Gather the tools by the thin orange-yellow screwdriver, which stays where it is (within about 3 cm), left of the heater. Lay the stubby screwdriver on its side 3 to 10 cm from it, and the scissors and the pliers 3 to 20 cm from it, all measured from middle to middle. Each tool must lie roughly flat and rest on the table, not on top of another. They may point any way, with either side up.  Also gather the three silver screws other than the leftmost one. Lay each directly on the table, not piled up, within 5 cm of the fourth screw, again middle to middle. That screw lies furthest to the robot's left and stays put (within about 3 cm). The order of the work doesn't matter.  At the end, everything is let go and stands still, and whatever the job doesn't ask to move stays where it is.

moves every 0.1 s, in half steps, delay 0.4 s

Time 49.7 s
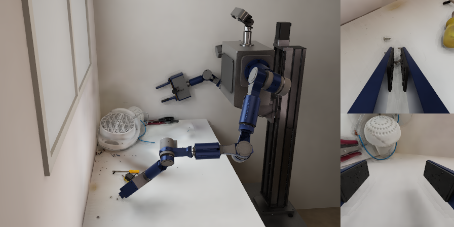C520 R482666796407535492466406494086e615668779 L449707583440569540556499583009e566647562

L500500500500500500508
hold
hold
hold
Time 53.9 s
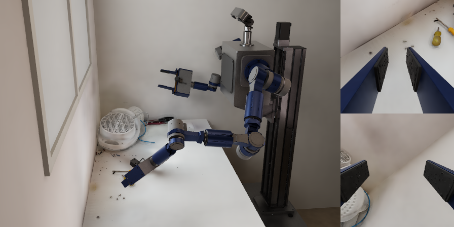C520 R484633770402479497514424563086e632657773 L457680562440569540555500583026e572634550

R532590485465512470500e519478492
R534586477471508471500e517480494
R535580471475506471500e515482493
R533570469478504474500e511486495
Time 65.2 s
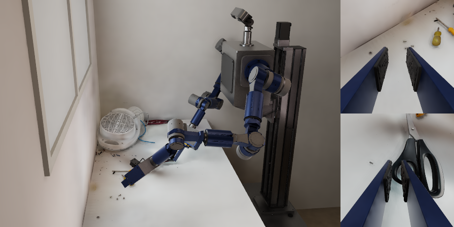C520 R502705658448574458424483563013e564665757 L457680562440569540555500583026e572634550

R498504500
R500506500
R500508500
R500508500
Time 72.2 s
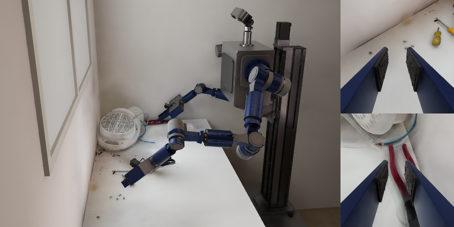C520 R482702787425565516505481598024e610665765 L457680562440569540555500583026e572634550

R492502499
R492502499498502500500
R492502499
R492502499
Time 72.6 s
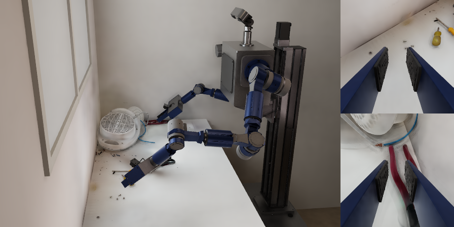C520 R480702787426565517506482598024e608666764 L457680562440569540555500583026e572634550

R496502500
R498504500
R500508500
R500508500
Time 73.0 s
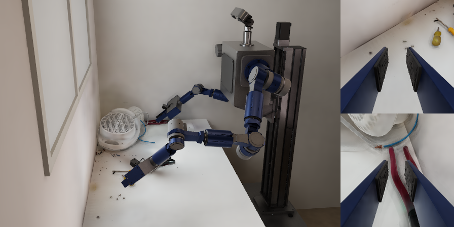C520 R479703787426565517507482598024e607666764 L457680562440569540555500583026e572634550

R500506500
R500506500
R500508500
R500508500
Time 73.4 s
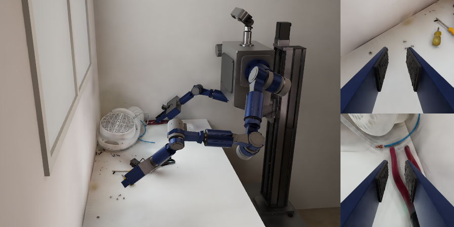C520 R478704787426565517507483598024e606666764 L457680562440569540555500583026e572634550

R500508500
R500508500
R500508502
R500506500
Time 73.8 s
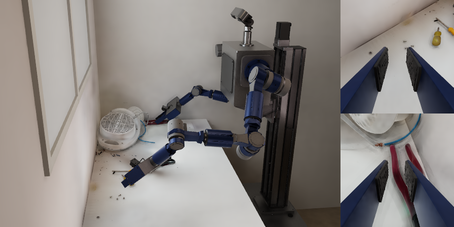C520 R478705787426565517507483598024e607666764 L457680562440569540555500583026e572634550

R500506500
R500506500
R500508500
R500508500
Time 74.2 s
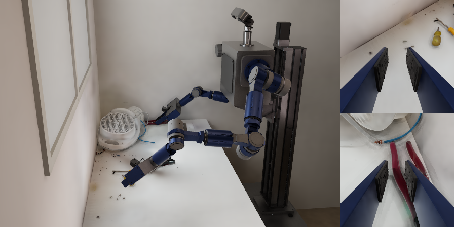C520 R478707787426565517507482598024e607666765 L457680562440569540555500583026e572634550

R500508500
R502510500
R500500500
R500500500
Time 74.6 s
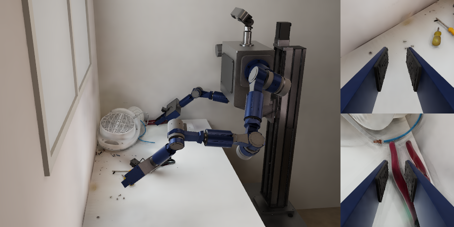C520 R478708787425564517507482598024e607666765 L457680562440569540555500583026e572634550

R510522501
R502506500
R502500500
hold
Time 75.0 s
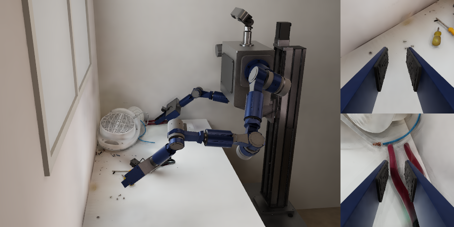C520 R477707787425564517508483598024e607666765 L457680562440569540555500583026e572634550

hold
R502500500500500500477
R502500500500500500477
R502502500500500500481
R502500500500500500481
R500500500500500500481
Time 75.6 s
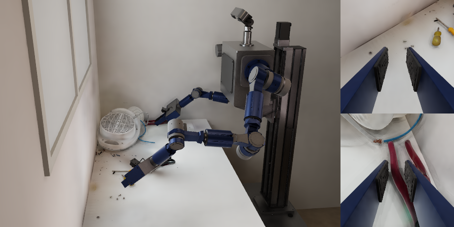C520 R478708787425564517507483598022e607666765 L457680562440569540555500583026e572634550

R504494500
R508488501
R516488502
R520488502500500500483
R524492498500496500484
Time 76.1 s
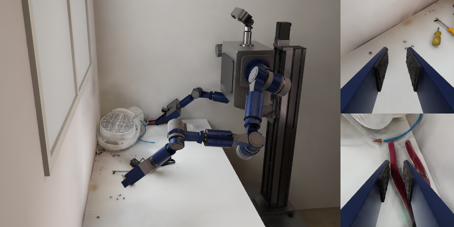C520 R478708787425564517507482598019e608666765 L457680562440569540555500583026e572634550

R525496494500490502484
R525500494502490502490
R525498494502490500490
R527498493500488500490
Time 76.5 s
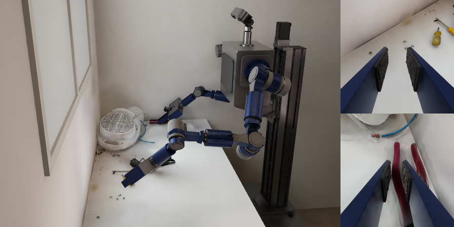C520 R482707787426566517507483598017e611665766 L457680562440569540555500583026e572634550

R525498494500490500490
R541466490502488500490
R560434484502486502490
R568424483502484502490
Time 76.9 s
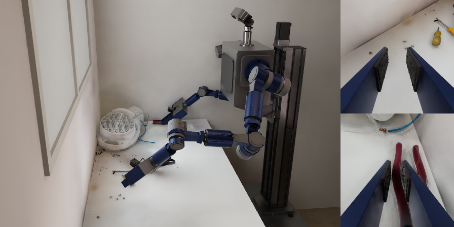C520 R488707786425565511500483599016e618664771 L457680562440569540555500583026e572634550

R568426481500484500490
R568424481500484500490
R568424481502484500490
R539456490502490500490
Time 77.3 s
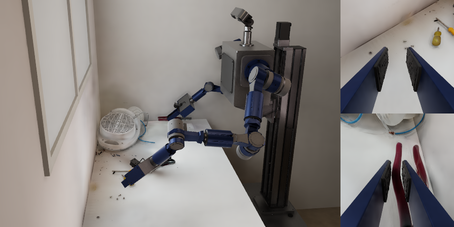C520 R498699783424565505491483598016e628660777 L457680562440569540555500583026e572634550

R510488497
hold
hold
R498496500
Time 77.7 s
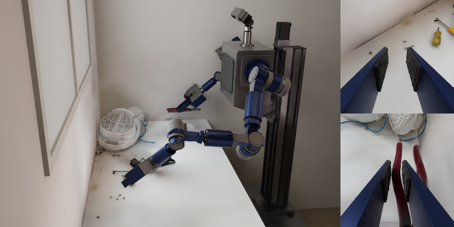C520 R512684779425566496480483597016e639653783 L457680562440569540555500583026e572634550

R498496500
hold
hold
hold
R496502496e500502502
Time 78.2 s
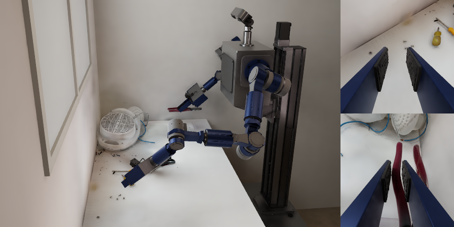C520 R512684779425566496480483597016e640652784 L457680562440569540555500583026e572634550

R488508479494498501490e492508499
R478514458488494503490e482518496
R468518433484492502490e469528493
R457520409480490502490e455538488
R449520386476486504490e445542485
R445516364472482503490e435544484
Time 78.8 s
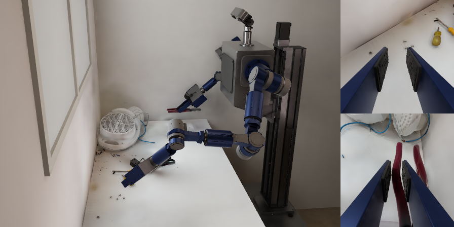C520 R511685776424565493479485597016e639654784 L457680562440569540555500583026e572634550

R443510346472480503490e424546480
R442502330474476503490e414544479
R448494316476472504490e406540477
R457488309480468504490e398534476
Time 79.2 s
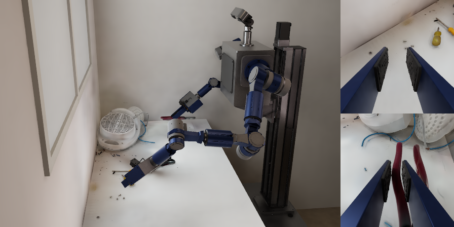C520 R502690755425561476470500595016e629661781 L457680562440569540555500583026e572634550

R467486308483466504490e392528477
R476484313487466505490e388520477
R485488322493466505490e384510476
R492496336499466506490e382502476
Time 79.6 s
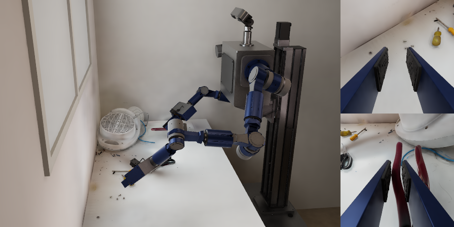C520 R491691719431554452453516587016e610670777 L457680562440569540555500583026e572634550

R492504357506468505490e380492476
R488514378512472505490e382482474
R481522404517476510490e390472477
R471530429519480510490e395466480
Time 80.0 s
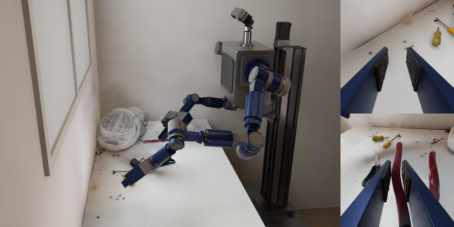C520 R487690680444548432432520571016e587673772 L457680562440569540555500583026e572634550

R456532453521486510490e401460480
R446530475523492510490e411456481
R437526490523496512490e419454482
R429522505521498512490e429454485
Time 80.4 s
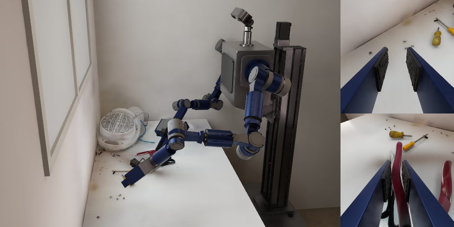C520 R484695656456553428419511557016e563669767 L457680562440569540555500583026e572634550

R426514515519500510490e441456488
R430506519517502510490e451460489
R440502520513502509490e463466492
R456500516509502507490e474476495
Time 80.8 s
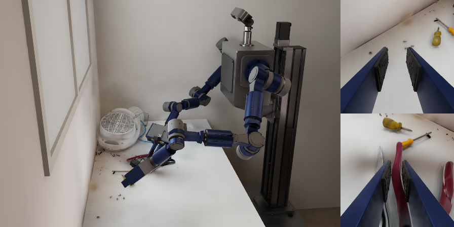C520 R473702652456562435415495553016e546660764 L457680562440569540555500583026e572634550

R475498510506502505490e486486497
R490498503e494494497
hold
hold
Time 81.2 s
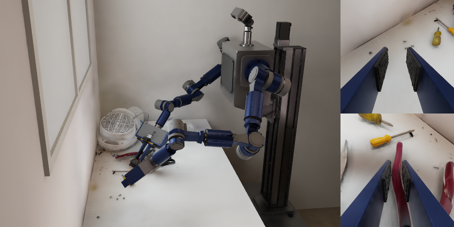C520 R459704656451566443417484553016e536653762 L457680562440569540555500583026e572634550

hold
hold
R500502500
R500506500
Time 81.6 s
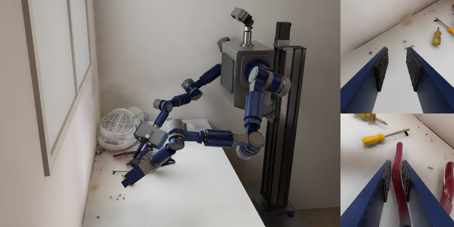C520 R457704657449566444417482554016e535652762 L457680562440569540555500583026e572634550

R500508500
R500510500
R500506500
R500506500
R500506500
R502508500e513504491
R502508500e515504489
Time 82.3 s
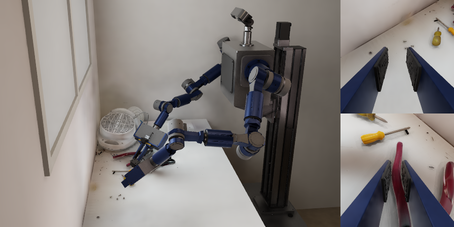C520 R457706657449566444418482554016e535652761 L457680562440569540555500583026e572634550

R502506498
R500506500
R500508500
R500508500
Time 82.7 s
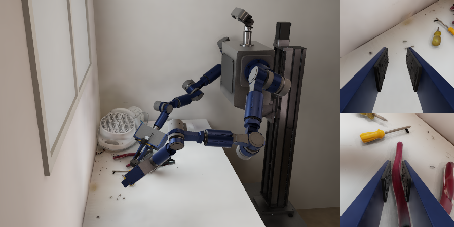C520 R457707657449566444417481553016e536652761 L457680562440569540555500583026e572634550

R502508500
R502508500
R500508500
R500510502
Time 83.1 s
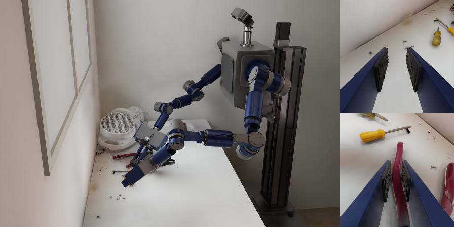C520 R457707657449565444417481553015e537652760 L457680562440569540555500583026e572634550

R500500500500500500490
R500500500
R500504502
hold
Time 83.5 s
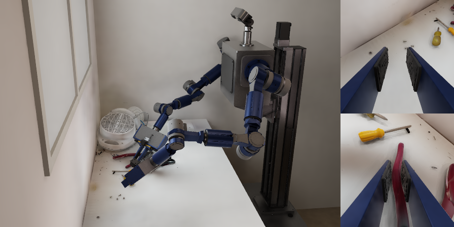C520 R456708656449565443417481553015e537652760 L457680562440569540555500583026e572634550

R502502500500500498514
R502502502500500498512
R500478502500502500506
R500458500
R500470500
R498490500
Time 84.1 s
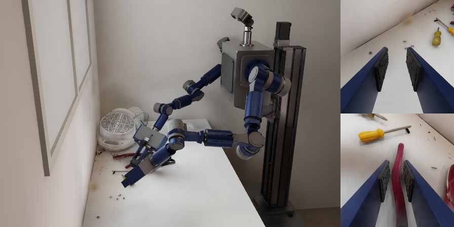C520 R456708656449565443417481553028e537652760 L457680562440569540555500583026e572634550

R500500500
R500500500
hold
hold
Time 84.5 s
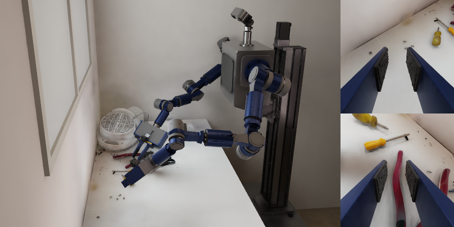C520 R457703656449565444417481553027e536652760 L457680562440569540555500583026e572634550

R520466524
R540434546
R544430559
R547430557
R527462533
